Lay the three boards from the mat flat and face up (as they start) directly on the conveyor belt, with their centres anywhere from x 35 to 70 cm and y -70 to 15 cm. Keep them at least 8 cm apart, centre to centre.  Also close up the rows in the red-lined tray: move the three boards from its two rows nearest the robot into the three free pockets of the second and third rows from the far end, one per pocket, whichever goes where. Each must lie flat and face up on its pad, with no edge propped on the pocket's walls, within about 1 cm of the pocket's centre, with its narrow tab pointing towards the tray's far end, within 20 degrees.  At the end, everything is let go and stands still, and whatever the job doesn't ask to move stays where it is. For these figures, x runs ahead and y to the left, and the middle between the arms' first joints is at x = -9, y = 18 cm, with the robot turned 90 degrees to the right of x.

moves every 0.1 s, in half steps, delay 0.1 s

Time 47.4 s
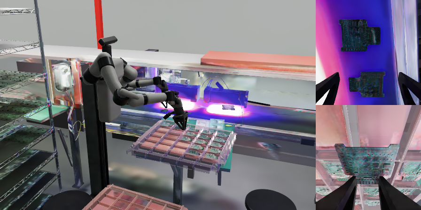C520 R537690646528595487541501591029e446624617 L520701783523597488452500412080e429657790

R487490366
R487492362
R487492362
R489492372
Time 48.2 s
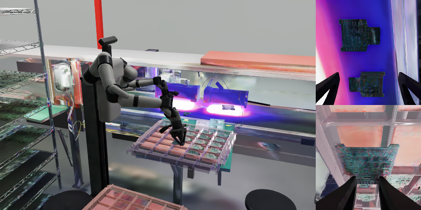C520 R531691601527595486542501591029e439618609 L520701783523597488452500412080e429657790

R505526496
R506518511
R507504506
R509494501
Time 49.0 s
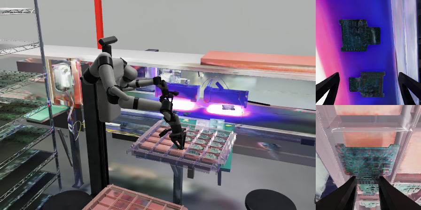C520 R531695600527595487542501591029e440620610 L520701783523597488452500412080e429657790

R503496501
hold
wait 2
R500510500
R501522502
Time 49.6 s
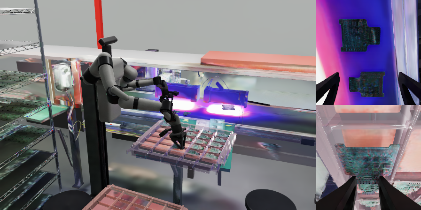C520 R532695599528595486542500591029e440620610 L520701783523597488452500412080e429657790

R502526506
R498528507
R497518503
R497510503
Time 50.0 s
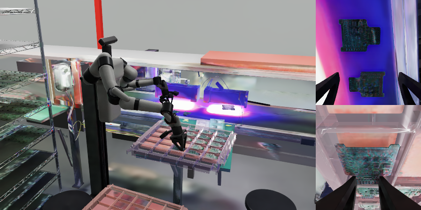C520 R532698600528595486542501591029e441622611 L520701783523597488452500412080e429657790

R499506503
R499506503
R499506503
R498506501
R498506501
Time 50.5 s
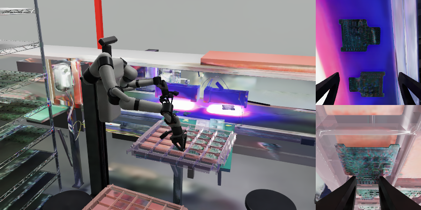C520 R532698600528595486542500591029e441622611 L520701783523597488452500412080e429657790

R498504501
hold
hold
hold
R501500502500498500515
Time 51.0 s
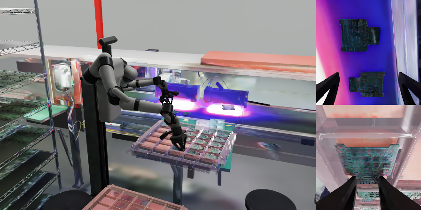C520 R532699600528595486542500591029e441622611 L520701783523597488452500412080e429657790

R501500502500498500515
R498500501498500501511
hold
R497502497
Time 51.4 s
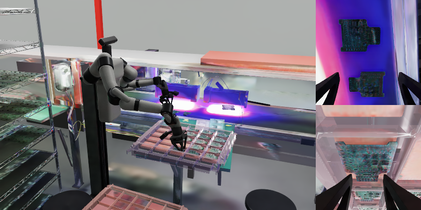C520 R532699600528595486542500591042e441622611 L520701783523597488452500412080e429657790

hold
hold
R498484501
R498470501
R498452511
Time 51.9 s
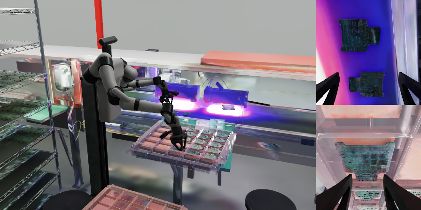C520 R532698601528595487542500591042e441622611 L520701783523597488452500412080e429657790

R498438522
R493452562
R486474590
R480494614
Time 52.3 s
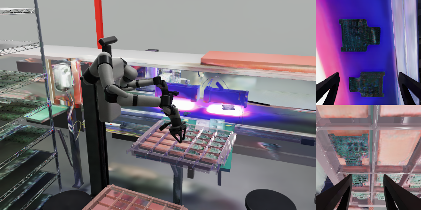C520 R531688611528595486542501591042e437618608 L520701783523597488452500412080e429657790

R477502617
R475504618
R479502621
R482502624
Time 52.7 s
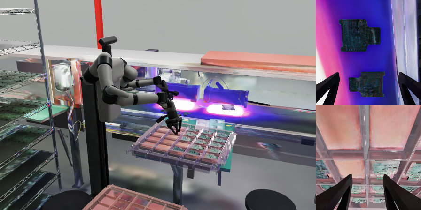C520 R527688635528595485543501590042e435620608 L520701783523597488452500412080e429657790

R483498634
R483498639
R482500635
R485500627
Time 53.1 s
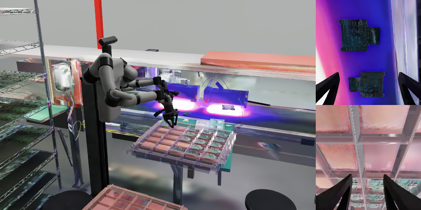C520 R522688661527595485543501590042e439626613 L520701783523597488452500412080e429657790

R487498620
R494502592
R494508570e527498528
R499518532e520484514
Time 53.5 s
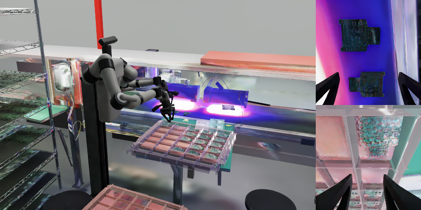C520 R519689683527595487542501591042e445632620 L520701783523597488452500412080e429657790

R508522505
R512516498
R507516502
R505508507e507490502
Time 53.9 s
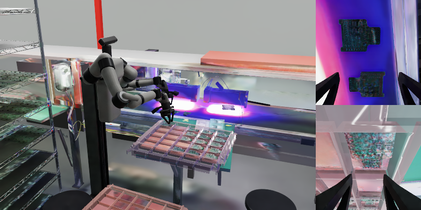C520 R519694684527595486543501591042e447631622 L520701783523597488452500412080e429657790

R504504505e506488500
R507494502
R508494504
R506494504
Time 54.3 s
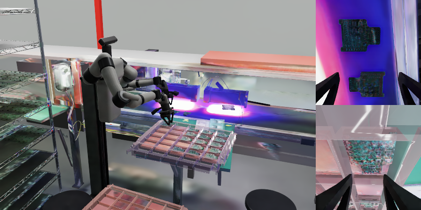C520 R518695685527595485542502591042e447630622 L520701783523597488452500412080e429657790

R506496504
R503496503
hold
hold
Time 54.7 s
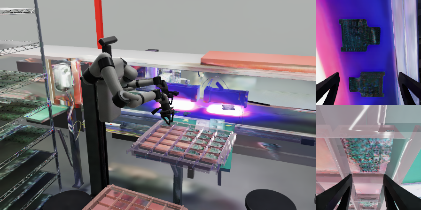C520 R519695685528595486542501591042e447630622 L520701783523597488452500412080e429657790

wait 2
R495512504502492499500
R488524509502482499500
R489530500498486501500
R495530493
R501518491
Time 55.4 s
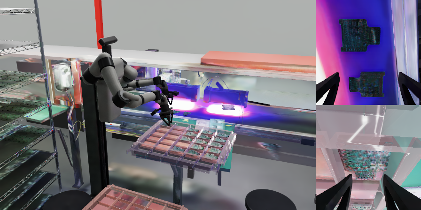C520 R519698686529595489536499593042e447630622 L520701783523597488452500412080e429657790

R497510499
R496506501
R496506501
R496506501
R496506500
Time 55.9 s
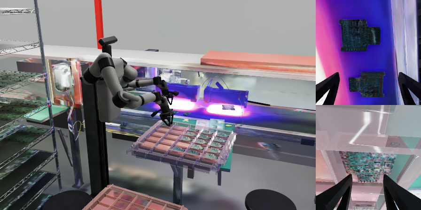C520 R519699686529595489536500593042e447630622 L520701783523597488452500412080e429657790

R496504501
hold
hold
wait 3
R498502501500500500478
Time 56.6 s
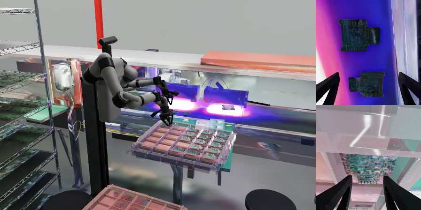C520 R519699686530595489535500594042e447631623 L520701783523597488452500412080e429657790

R497502499500500500478
R499500498500500500488
R499500498500500500492
R499500498500500500492
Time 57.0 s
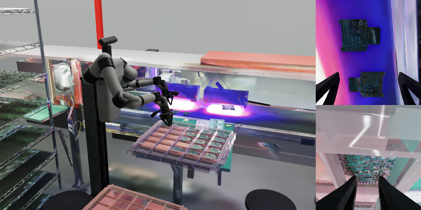C520 R518700686530595489535500594029e447631623 L520701783523597488452500412080e429657790

R499500498500500500492
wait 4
R506496493
R513490489
R513464489
R513444489
R523438457499504496490
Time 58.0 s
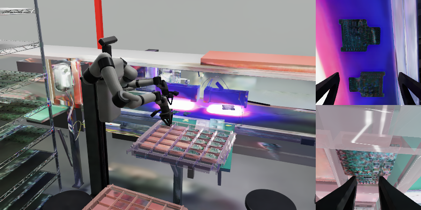C520 R518696685528595490534500594029e446628621 L520701783523597488452500412080e429657790

R531444429
R539468385497508499490
R545484368499508498490
R545492357499508498490
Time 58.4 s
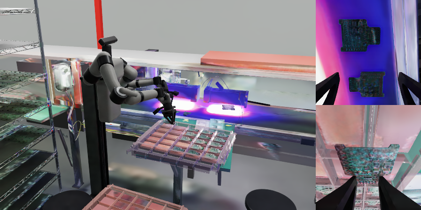C520 R523690670529595489535500593029e444622616 L520701783523597488452500412080e429657790

R544492360499508498490
R547488363499508498490
R548486365499508498490
R548486365499506496490
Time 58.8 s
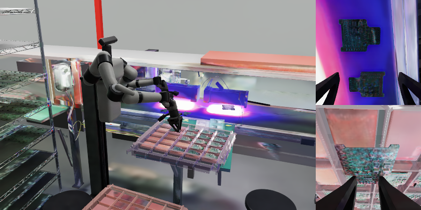C520 R531691642527596488540500592029e442617612 L520701783523597488452500412080e429657790

R548486371499506496490
R539494411
R536502446
R526514484
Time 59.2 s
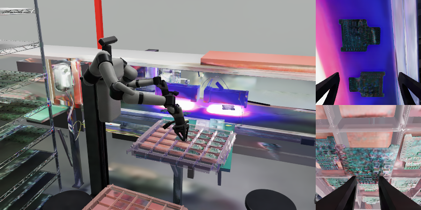C520 R537692616527595486543502590029e444616613 L520701783523597488452500412080e429657790

R518520502
R510514509
R510502509
R511492500
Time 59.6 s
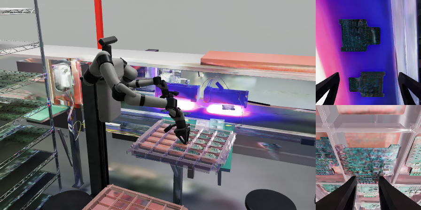C520 R538696616527595487542501591029e447618615 L520701783523597488452500412080e429657790

R513490500
R513490500
R513490500
R511490502
R507494502
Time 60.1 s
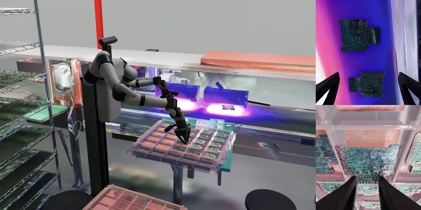C520 R539695616528595487542500591029e447618615 L520701783523597488452500412080e429657790

R504496500
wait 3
R500510500
R499522503
R495526504
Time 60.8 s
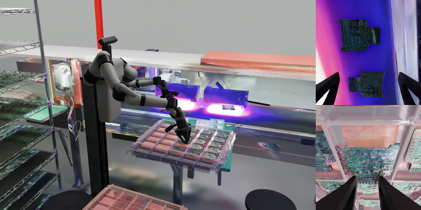C520 R540695616529595486542501591029e447618616 L520701783523597488452500412080e429657790

R493530505
R494520502
R495512504
R498506505
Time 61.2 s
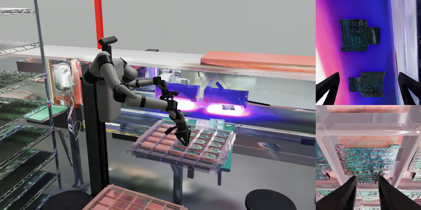C520 R540699616528595486542501591029e448620616 L520701783523597488452500412080e429657790

R498504505
R498506505
R497506503
R497504503
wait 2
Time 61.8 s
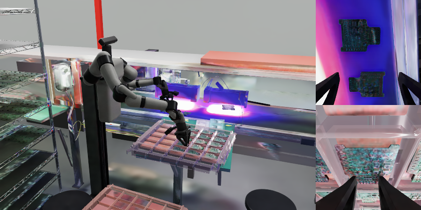C520 R540699616528595486542500591029e448620616 L520701783523597488452500412080e429657790

hold
R497502499500502500515
R499500498500500500515
R498500501500500500511
hold
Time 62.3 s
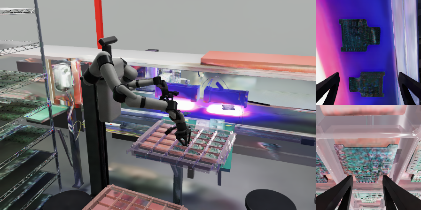C520 R540699616529595487543500590042e448620616 L520701783523597488452500412080e429657790

hold
hold
hold
R499486498
R500472500
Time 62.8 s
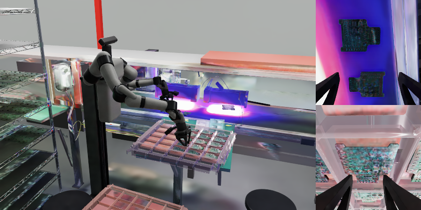C520 R539699616528595487543500590042e447619615 L520701783523597488452500412080e429657790

R495440491
R490410480
R481406454
R468420437
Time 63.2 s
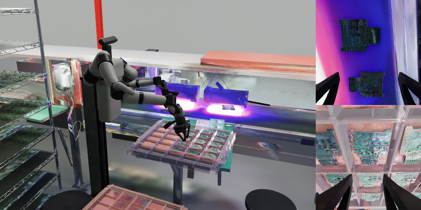C520 R538687615528595488543499590042e444614612 L520701783523597488452500412080e429657790

R469450445
R477468462
R491482488
R501490502
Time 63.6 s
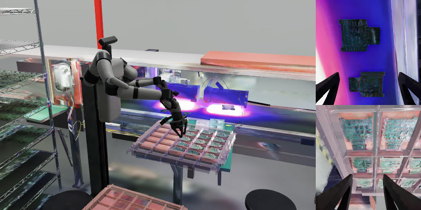C520 R532679605528595486544501590042e438608608 L520701783523597488452500412080e429657790

R503496503
R501496504
R501496504
R503496503
R503496503
R503496501
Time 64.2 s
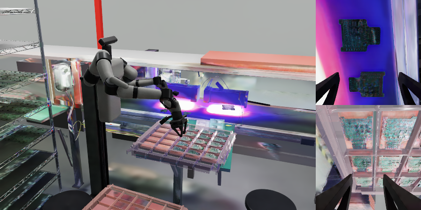C520 R532678606528595486543500590042e438607608 L520701783523597488452500412080e429657790

hold
hold
hold
hold
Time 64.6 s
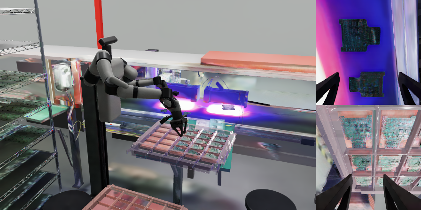C520 R532677606529595486543500590042e438607608 L520701783523597488452500412080e429657790

hold
hold
hold
hold
